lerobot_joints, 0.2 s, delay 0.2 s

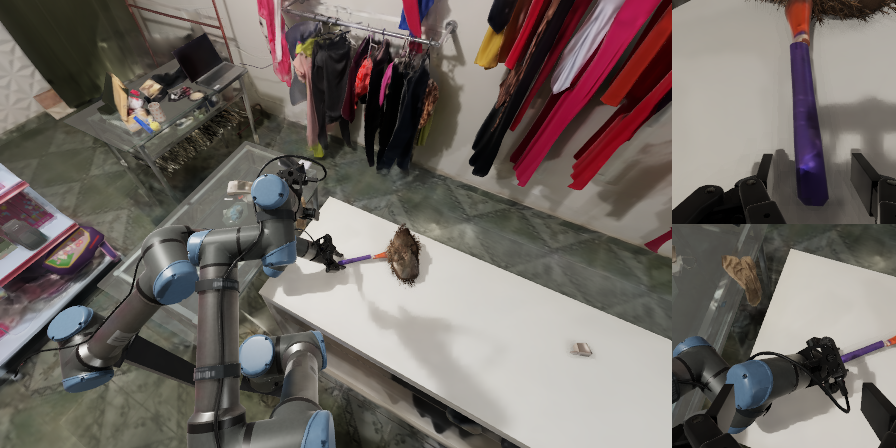R joints -73 -55 -111 -77 83 15, 376 -366 425, 47 1 -88, -2 -100 -2, 88. L joints -137 -148 -74 -4 71 17, 455 -501 23, 21 -70 -68, -96 -29 0, 56. Camera -160 -572 1163, 58 9 -81, 16 -99 0
{"right_j1.pos": -73.3, "right_j2.pos": -54.8, "right_j3.pos": -110.8, "right_j4.pos": -77.1, "right_j5.pos": 82.7, "right_j6.pos": 15.2, "right_grip.pos": 100, "left_j1.pos": -136.7, "left_j2.pos": -147.7, "left_j3.pos": -73.6, "left_j4.pos": -4.4, "left_j5.pos": 71.2, "left_j6.pos": 17.5, "left_grip.pos": 64}

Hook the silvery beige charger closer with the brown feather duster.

{"right_j1.pos": -73.3, "right_j2.pos": -54.8, "right_j3.pos": -110.8, "right_j4.pos": -77.1, "right_j5.pos": 82.7, "right_j6.pos": 15.2, "right_grip.pos": 100, "left_j1.pos": -136.6, "left_j2.pos": -145.1, "left_j3.pos": -74.3, "left_j4.pos": -6.5, "left_j5.pos": 71.1, "left_j6.pos": 17.5, "left_grip.pos": 100}
